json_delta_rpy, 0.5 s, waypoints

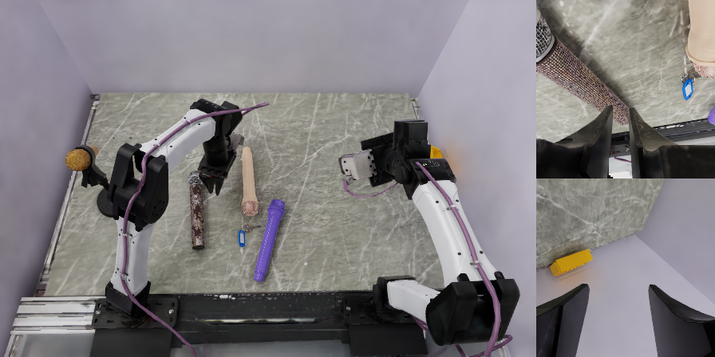R 338 -323 234, 69 3 -73, 69 29 67, 57. L 310 122 91, -9 -2 -100, -33 -94 5, 16. Camera -181 9 964, 51 -3 -86, -2 -100 3

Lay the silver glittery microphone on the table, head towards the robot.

{"left": {"position": {"x": 8.0, "y": 29.0, "z": -2.2}, "rotation": {"roll": 1.9, "pitch": 2.4, "yaw": 11.0}, "grip": 0.51}}
